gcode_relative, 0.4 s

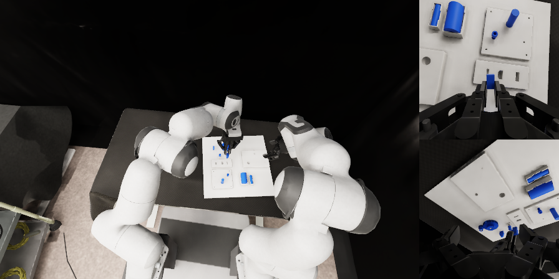R 499 -287 176, 23 50 -83, -90 43 1, 85. L 513 -83 88, -38 0 -92, -26 96 11, 11. Camera -81 -23 1156, 53 4 -85, 10 -100 2

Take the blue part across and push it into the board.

T1 G91 G1 X0.0 Y0.8 Z-0.5 A0.1 B0.0 C-0.2 S85.0
T2 G91 G1 X-16.1 Y9.8 Z-15.5 A1.5 B-0.2 C-4.4 S0.0
